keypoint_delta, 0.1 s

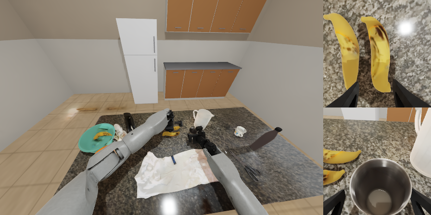R 278 664 451, -18 46 87, 98 1 20, 90. L 82 647 485, 16 98 14, -8 15 -98, 45. Base. Camera 743, 1 64 77, 100 -1 0

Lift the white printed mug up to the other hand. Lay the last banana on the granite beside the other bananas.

R502489487495500500504500502 L479487489499502495501500504 B500500500
